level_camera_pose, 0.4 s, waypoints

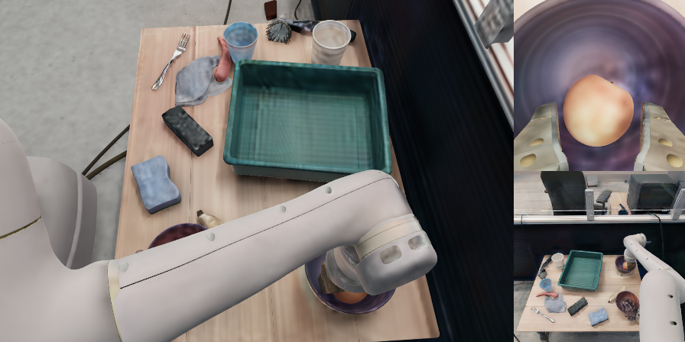R 162 666 130, 12 99 -1, 98 -12 18, 79. Camera 724, 0 89 45, 100 0 0
R541666283512599499598488518079

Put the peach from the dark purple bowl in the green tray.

R541666283512599499598488518038
